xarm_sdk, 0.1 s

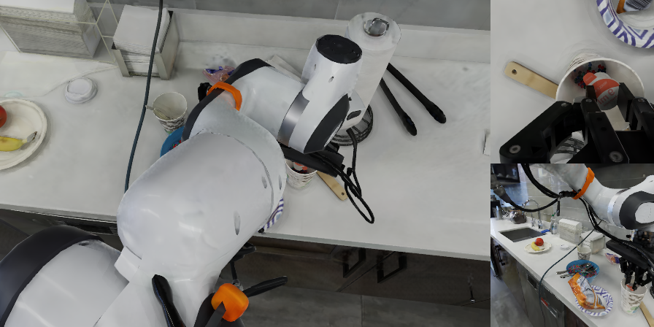R 567 -319 118, -1 4 -100, 39 92 3, 27. Camera 167 -207 873, 46 2 -89, 2 -100 -1
arm.set_servo_cartesian([567.3, -318.9, 118.0, 178.4, -1.4, 157.3])
arm.set_gripper_position(256)

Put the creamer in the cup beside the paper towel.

arm.set_servo_cartesian([571.5, -325.3, 104.0, 180.1, 0.0, 155.8])
arm.set_gripper_position(0)
